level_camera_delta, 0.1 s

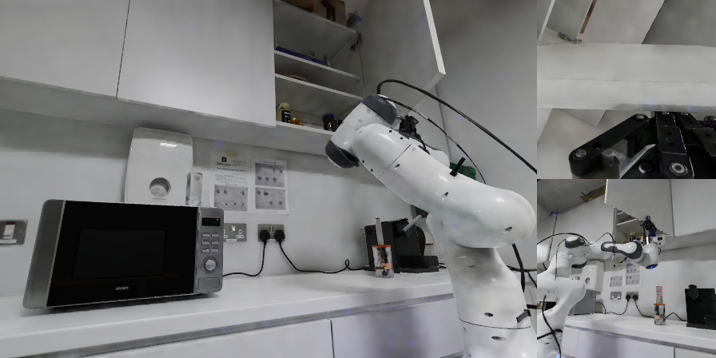R 584 -541 1001, -7 -100 0, -4 0 -100, 1. Camera 131, 1 -25 97, 100 2 0

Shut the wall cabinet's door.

R419506501498531497501
